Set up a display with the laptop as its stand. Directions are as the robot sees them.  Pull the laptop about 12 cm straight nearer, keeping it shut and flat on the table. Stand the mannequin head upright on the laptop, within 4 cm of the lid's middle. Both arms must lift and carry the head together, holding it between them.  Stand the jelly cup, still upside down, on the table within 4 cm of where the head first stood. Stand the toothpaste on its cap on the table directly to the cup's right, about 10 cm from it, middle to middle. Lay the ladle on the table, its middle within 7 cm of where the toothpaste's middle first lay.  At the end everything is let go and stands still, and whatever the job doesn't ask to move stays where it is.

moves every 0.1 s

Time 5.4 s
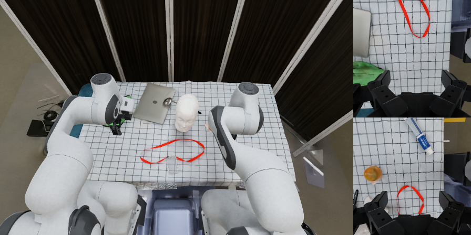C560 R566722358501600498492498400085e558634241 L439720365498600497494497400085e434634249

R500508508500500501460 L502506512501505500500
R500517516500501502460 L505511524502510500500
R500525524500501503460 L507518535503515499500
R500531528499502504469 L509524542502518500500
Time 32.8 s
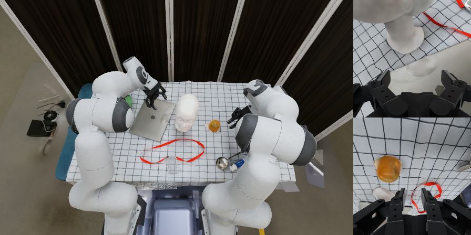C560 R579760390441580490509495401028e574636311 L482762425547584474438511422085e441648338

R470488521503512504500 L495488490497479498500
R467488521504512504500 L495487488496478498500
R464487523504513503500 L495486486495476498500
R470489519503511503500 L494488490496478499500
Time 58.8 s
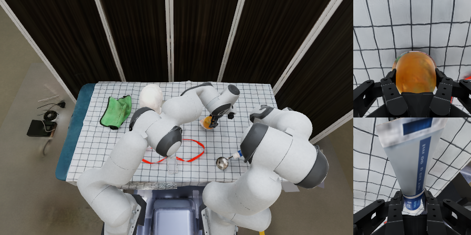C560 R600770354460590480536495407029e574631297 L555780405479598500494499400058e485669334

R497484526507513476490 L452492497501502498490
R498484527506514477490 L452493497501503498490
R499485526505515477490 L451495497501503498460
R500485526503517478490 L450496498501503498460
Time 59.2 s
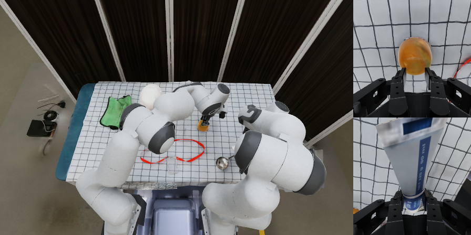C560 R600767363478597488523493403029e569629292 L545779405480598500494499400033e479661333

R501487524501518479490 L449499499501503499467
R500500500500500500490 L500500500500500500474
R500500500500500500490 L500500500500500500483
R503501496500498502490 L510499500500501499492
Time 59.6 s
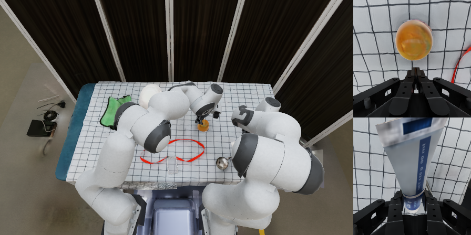C560 R599766368489599490512491401029e567629291 L537779405480598500494499400001e476657332

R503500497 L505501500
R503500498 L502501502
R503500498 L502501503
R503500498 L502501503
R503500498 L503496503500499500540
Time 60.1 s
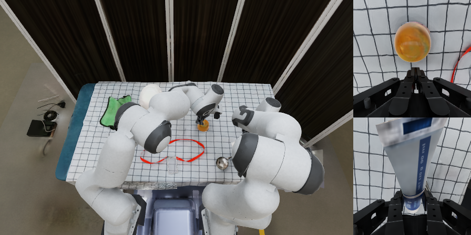C560 R599766367489599490513491401029e567629291 L537779404480598500494499400003e476657332

R502499498 L505490503500499500540
L509486502500499500540
L512483501500500500540
L517485500500500499540
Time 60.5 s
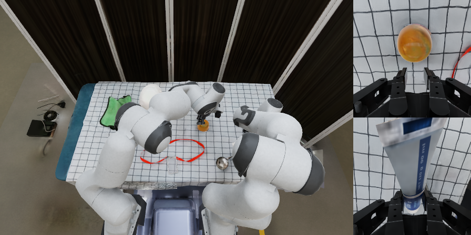C560 R600766367488599490513491401029e568629291 L539776405480598501494500400033e476657332

R498499500 L520488499499500499540
L523493499499500499540
L524497500499500500539
L526503501499500499531
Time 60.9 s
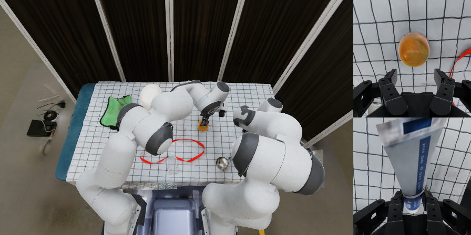C560 R600766367488599490513491401029e568629291 L544773404480598501492500400067e478658331

L527508502499500499522
L522520502499499499514
L517529503499499500506
L512526503
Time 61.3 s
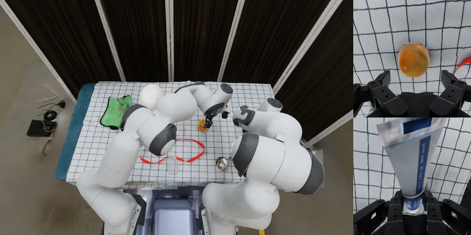C560 R600766367488599489514491401029e568629291 L548777404480598501491499400085e481661332

L508527504
L506524506
L505521506502498498500
L505518507502498498500
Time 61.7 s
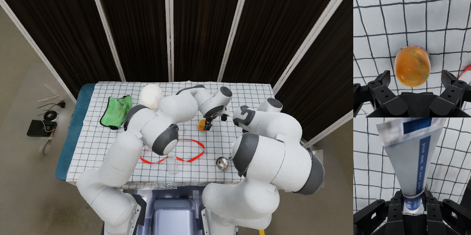C560 R600766367488599490514491401029e568629291 L548784403479598500491498400085e482665334

L505516506502498498500
L504514505
L504513505
L504513505
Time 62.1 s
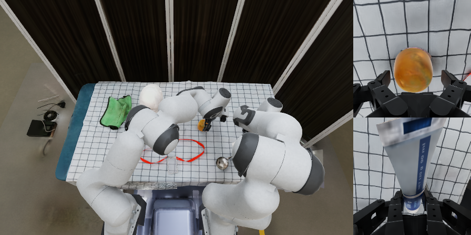C560 R600766367488599490514491401028e568629291 L548787404480598500492498400085e483666334

L504514505
L504513505
L504510504
L504507504
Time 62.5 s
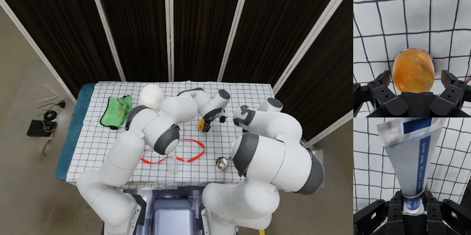C560 R600766367488599490514491401028e568629291 L547789404480598499492498400085e483668335

L505505504
L505504505
L505504505
L505504505
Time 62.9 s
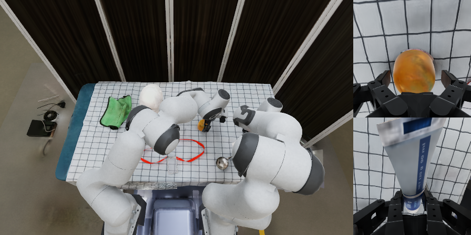C560 R600766367488599490514491401028e568629291 L548790404480598500492498400085e483668335

L504503504
L504503502
L503501501
L502500501
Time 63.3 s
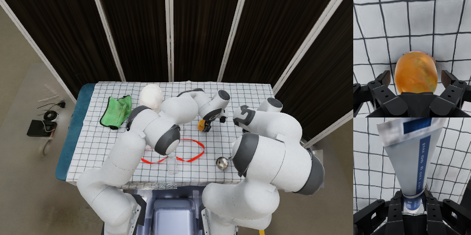C560 R600766367488599490514491401028e568629291 L548790405481598501493500400085e484668335

hold
hold
hold
hold
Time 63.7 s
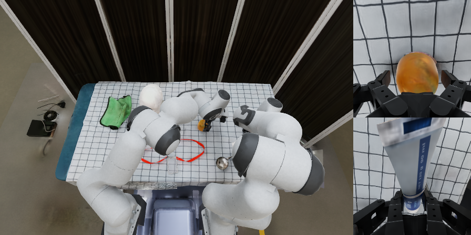C560 R600766367488599490513491401028e568629291 L549790405481598501493500400085e484668335

hold
hold
L500500499500501500460
L500500499500501500460
L500500499500501500460
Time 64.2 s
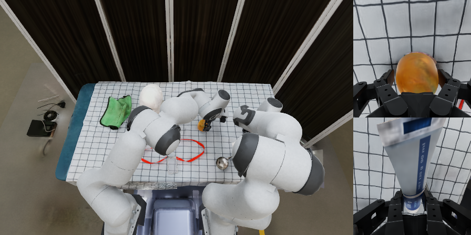C560 R600766367488599490513491401028e568629291 L549790405481598501493500400068e484669335

L500500499500501500460
L499500499500501500460
L499501499499501500460
L499501499499501500460
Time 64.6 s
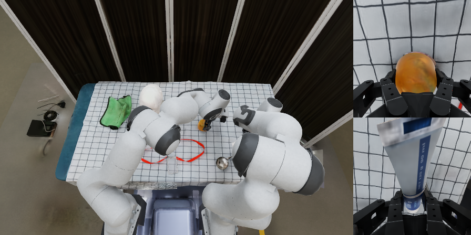C560 R600766367488599490513491401028e568629291 L549790405481598501493500400059e484668335

L499501499499501500460
L499501499
L499501499
L499501499
L499501499
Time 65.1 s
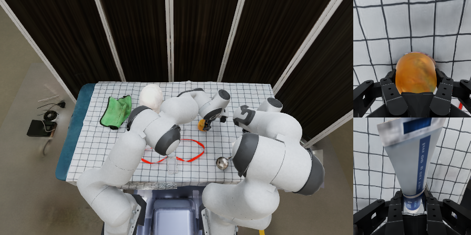C560 R600766367488599490513491401028e568629291 L549790405481598501493500400059e484668335

hold
hold
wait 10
R501499502500502498490 L496490499
R501497504500505497490 L494480499
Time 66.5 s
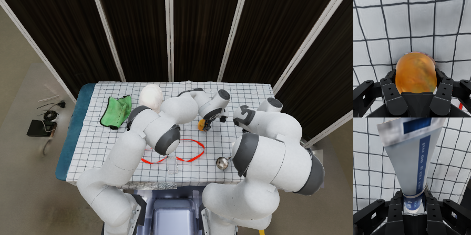C560 R600766367488599490512491401028e568629291 L549790405481598501492499400059e484668335

R502496506500506495490 L480474500
R504494508500506493490 L467470500
R505494509500506492490 L455469500
R505494510501506492490 L448470498
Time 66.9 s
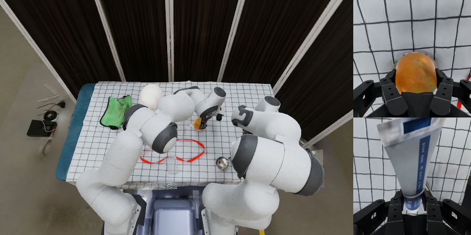C560 R599765368491599489505490401028e567628290 L543788406480598499492498400059e481666335

R505496510501505493490 L454474497
R505496516500509491490 L454481496503500499490
R506496521498513488490 L454487496503500499490
R505497521499511489490 L465488496504500499490
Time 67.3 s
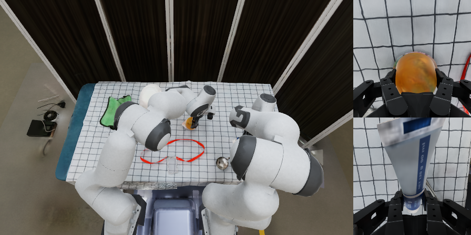C560 R600763370499599488493488401028e566628290 L528787406480598498493496400059e475659334

R504498525497513489490 L469494497504500499490
R503501526495516488490 L472499498504501499490
R504502528492519488490 L480504498504501499490
R503504530491521488490 L486506499504501499490
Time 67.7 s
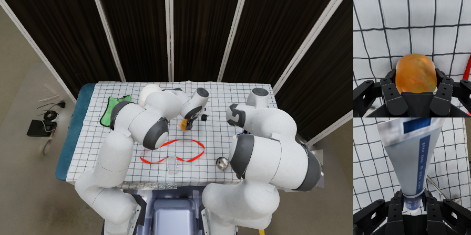C560 R600760374508598484475486404028e566629293 L522790406481598498494497400059e473657334

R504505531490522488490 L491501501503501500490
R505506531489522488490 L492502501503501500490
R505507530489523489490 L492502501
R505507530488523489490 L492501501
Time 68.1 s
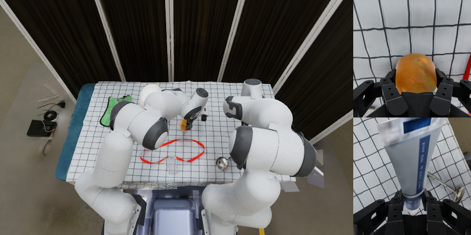C560 R600760379512596474454482413028e567631300 L521790405481598498494497400059e473657334

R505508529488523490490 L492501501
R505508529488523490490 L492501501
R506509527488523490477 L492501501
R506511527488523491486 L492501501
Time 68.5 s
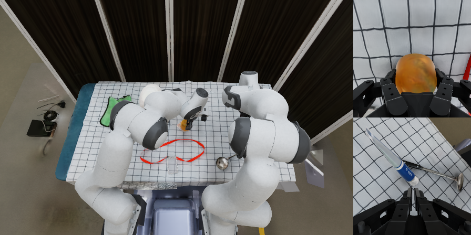C560 R600758384512591461433479429006e569635310 L521790405481598498494497400059e473656334

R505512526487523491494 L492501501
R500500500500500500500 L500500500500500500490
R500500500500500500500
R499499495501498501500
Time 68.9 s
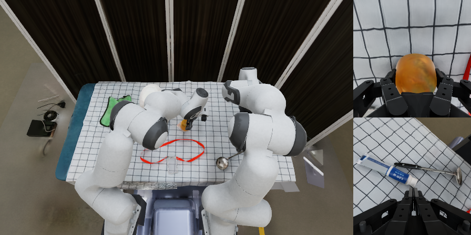C560 R601758387512588454423478440001e571639316 L521790405481598498494497400059e473656334

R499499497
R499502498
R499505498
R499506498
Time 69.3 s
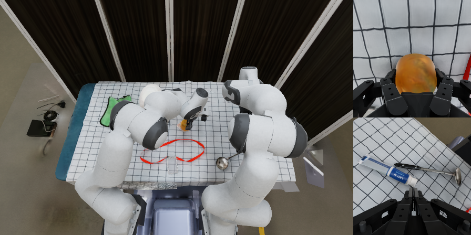C560 R601756386512588455423479440001e570638315 L521790405481598498494497400059e473656334

R499507498
R499506499
R500505501
R500504502
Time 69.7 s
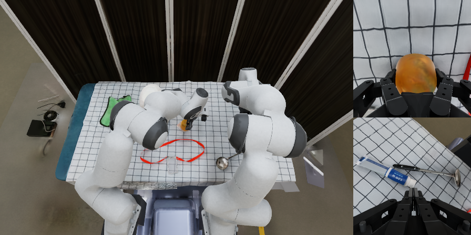C560 R601757385512588453423479440001e570638315 L521790405481598498494497400059e473656334

R500503503
R500503503
R500502502
R500501502
